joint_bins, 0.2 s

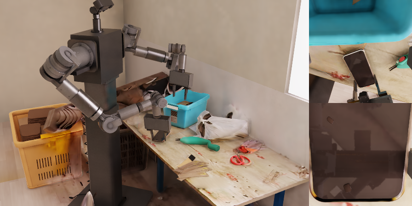R joints 131 -107 -129 -63 25 95 -46, 334 77 27, -1 25 -97, 100 3 0, 73. L joints 20 57 -21 -112 -81 102 -146, 392 303 226, -3 -7 -100, 94 -33 -1, 80. Camera 947 -1675 927, -32 88 -34, 94 34 0

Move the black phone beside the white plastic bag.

128 128 127 128 129 128 129 176 128 128 128 128 128 128 128 253
